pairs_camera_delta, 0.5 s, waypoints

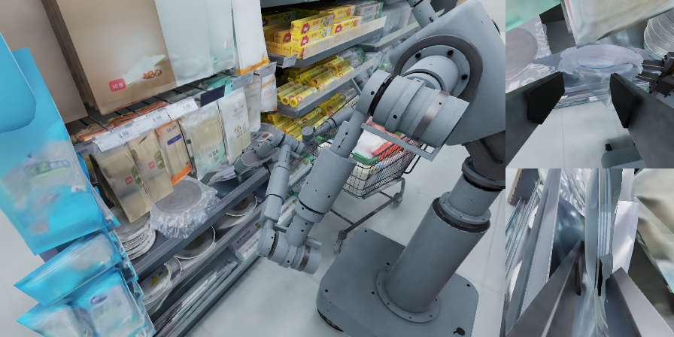R -25 0 1253, -92 38 8, -39 -91 -15, 12. L -38 3 1116, -38 32 87, 79 -37 48, 59. Camera 850, 0 -79 -61

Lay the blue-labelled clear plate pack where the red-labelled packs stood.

R: rotation rx=+0.1 ry=+0.0 rz=+0.0 grip=-12 | L: position x=+5 y=+3 z=+39 rotation rx=+0.2 ry=+0.1 rz=+0.0 grip=-15
